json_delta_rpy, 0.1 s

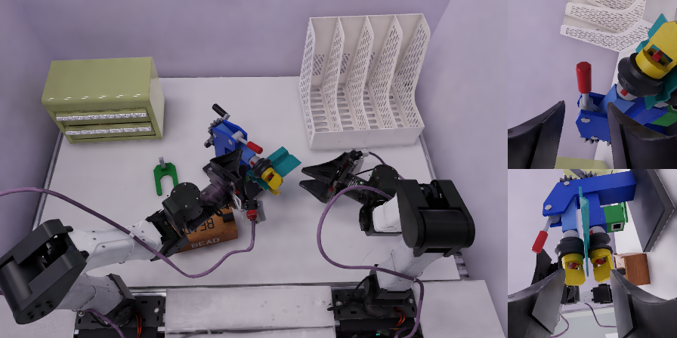R 294 -154 130, 58 81 -9, -14 -1 -99, 50. L 286 10 221, 66 -76 1, -26 -23 -94, 45. Camera -165 16 952, 51 -4 -86, -4 -100 2

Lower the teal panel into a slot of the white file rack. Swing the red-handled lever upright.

{"right": {"position": {"x": 4.9, "y": 5.1, "z": 0.2}}, "left": {"position": {"x": 4.6, "y": -4.8, "z": 1.5}, "rotation": {"roll": 0.0, "pitch": -0.1, "yaw": 0.1}, "grip": 0.51}}
